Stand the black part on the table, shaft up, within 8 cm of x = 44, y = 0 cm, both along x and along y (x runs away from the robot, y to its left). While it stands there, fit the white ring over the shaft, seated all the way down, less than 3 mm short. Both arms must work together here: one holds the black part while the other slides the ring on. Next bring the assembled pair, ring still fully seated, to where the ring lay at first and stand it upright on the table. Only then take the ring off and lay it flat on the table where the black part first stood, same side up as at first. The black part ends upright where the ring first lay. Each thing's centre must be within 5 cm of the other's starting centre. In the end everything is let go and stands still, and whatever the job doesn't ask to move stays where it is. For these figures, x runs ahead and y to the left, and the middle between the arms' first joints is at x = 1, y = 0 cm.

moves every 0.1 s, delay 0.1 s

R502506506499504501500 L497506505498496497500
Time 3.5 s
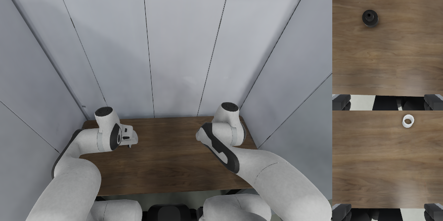C550 R565694357498600498600502503079e571607243 L439694349503600497600498509078e446607237

R505512513498508501500 L494512510495492495500
R510526527496516503500 L486525520490483489500
R515539540494523504500 L480537531486476485500
R519550552491528506500 L475547541482470481500
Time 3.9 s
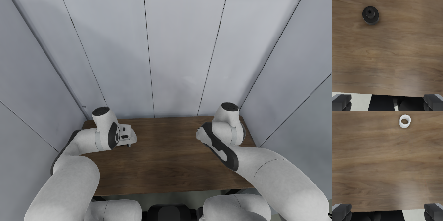C550 R566697361496600499600504492079e571605250 L437698351511599493597490520078e445605245

R522557559489531507500 L472555549479467480500
R522561564488533507500 L470559553477466480500
R522563566488534507500 L470560555477466480500
R522563567488534506500 L470560555476466479500
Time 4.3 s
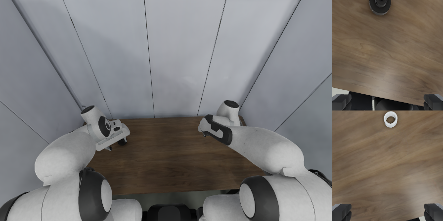C550 R572711375488599493592508462079e571601275 L429711362536592485581476553078e440602272

R522563567489533506500 L470558554476466478500
R522562567489533506500 L470557554476466478500
R522562566490533506500 L470556553477467478500
R522562566490534506500 L470556553477467478500
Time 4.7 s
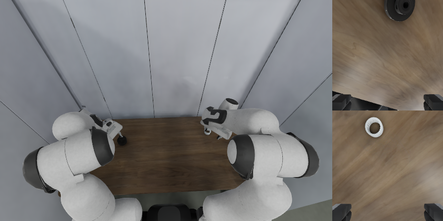C550 R577726392479597489574508433079e572606302 L420726375561578485551475582078e432609301

R522562566490534506500 L470556553478468477500
R521561564491533506500 L470554552479469477500
R521560562491531506500 L471553550480469478500
R518553555492527506500 L475546545482473480500
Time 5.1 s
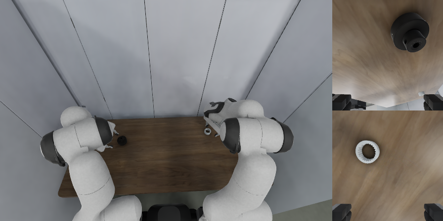C550 R583741408471595490548505412079e575617323 L411741387580560496516485598078e423624321

R515546548492524506500 L480539541484477482500
R511535537493518505500 L486528533488484486500
R508526529495514504500 L490520527491488489500
R504516520496509503500 L495510520495493492500
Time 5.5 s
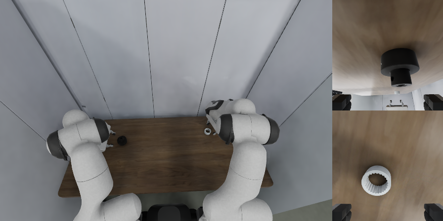C550 R587752419466594491530501405079e578627335 L406752395587549506495497600078e415637330

R501510513497505503500 L498503514497496494500
R500505507498503503500 L500499510498497496500
R500504505498502503500 L500498508499498497500
R500504503498502503500 L501498507499498497500
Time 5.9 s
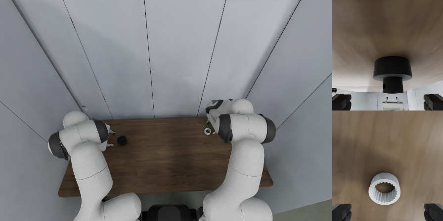C550 R587754421466593491527501404079e578631338 L405753397588547507492499600078e413641332

R500504502498502502500 L501499506499498497500
R501505502 L501500505499499497500
R501504502 L500501503
R500503501 L500502502
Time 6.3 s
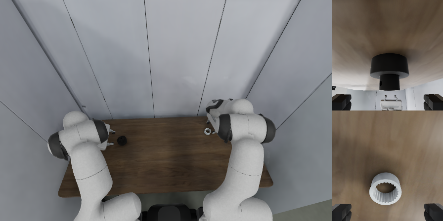C550 R587755422464593490525499403079e579631338 L405752398589545508491500600078e412641332

L499501501
hold
hold
hold
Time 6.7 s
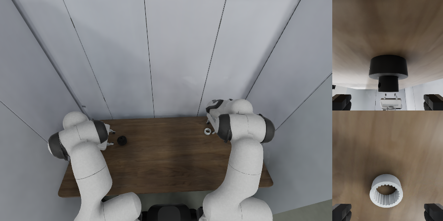C550 R587755422464593490525499403079e579632339 L405753399589544508491500600078e412642333

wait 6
R497504499 L506507500
R494509499 L511514500
R492516499 L517523501
R491524499 L521531502
R491528500 L524533503
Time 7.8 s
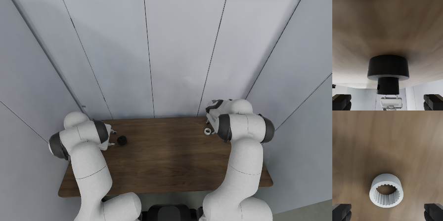C550 R586757422463592489525499403079e579633340 L408756399590543508491501600078e412644334

R494530501 L526532503
R496526503 L524524502502500503500
R497522504 L521518501502500503500
R498515506503499499500 L513511499503500503500
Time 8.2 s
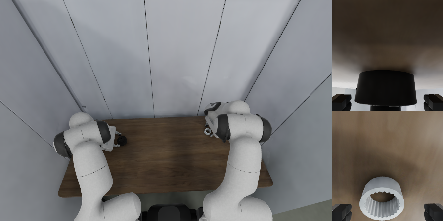C550 R585763420463592488524497403079e579636341 L415763401590542507491503600078e413647336

R499510507503499499500 L507507498503500503500
R499507507504499499500 L502506497503500504500
R499506507504499499500 L501506497503500504500
R499506506503499499500 L501505497503500503500
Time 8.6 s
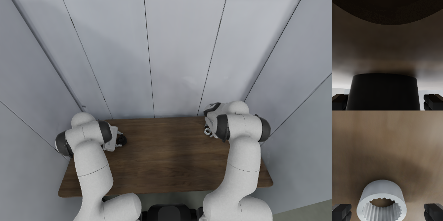C550 R585764420463592488524497403079e579637342 L417763401590542507491503600078e414647337

R499506505503498499500 L501505496503500503500
R499506504 L502504496502500503500
R500504503 L502502497
R500503502 L502499498
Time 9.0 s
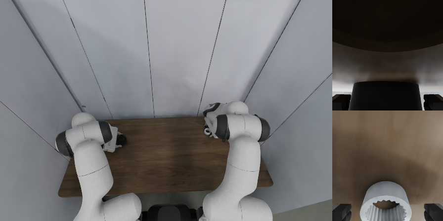C550 R584766421464593490525499403079e578637343 L417765400589544508491501600078e414647337

L500497499
L499496500
L498497500
L498499499
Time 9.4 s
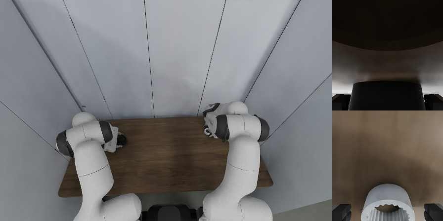C550 R585766422464593490525500403079e578638343 L417764400589545508491500600078e415646337

hold
hold
hold
hold
